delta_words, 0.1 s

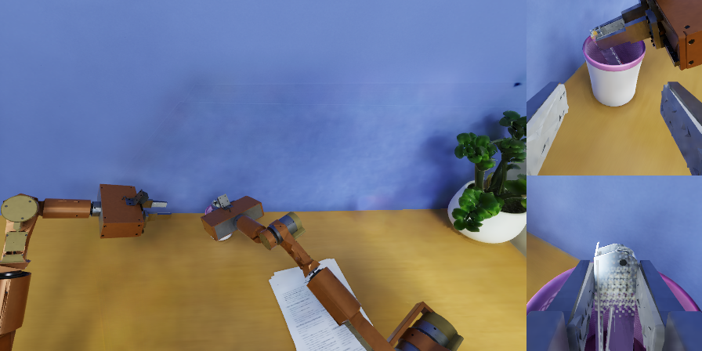R -141 563 578, -55 36 75, 80 0 59, 17. L -269 497 493, 77 46 44, 50 -1 -87, 42. Base. Camera 677, 1 61 80, 100 -1 0

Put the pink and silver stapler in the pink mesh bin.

R right 1 down 6 tipaway 0 close 17 L right 0 close 1 B500500500
